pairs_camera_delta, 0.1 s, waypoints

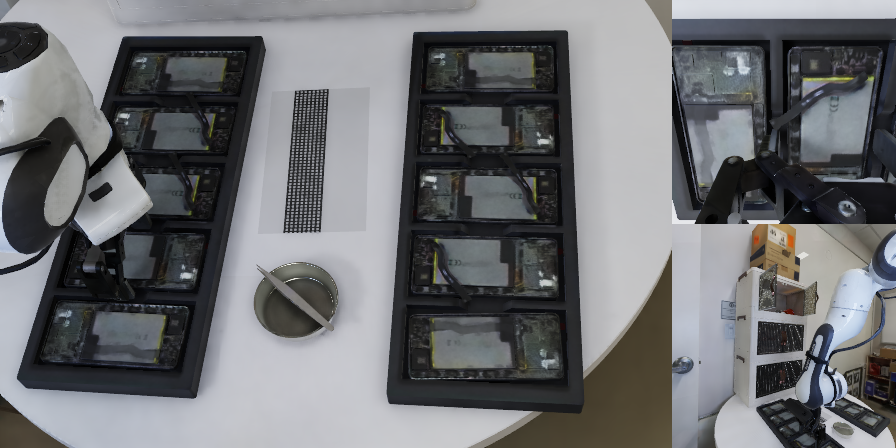R -217 40 1014, 12 54 83, 11 -84 53, 82. Camera 864, -12 -54 -83

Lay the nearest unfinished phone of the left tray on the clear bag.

position x=+0 y=+0 z=+1 rotation rx=-0.2 ry=-0.4 rz=+0.0 grip=-1
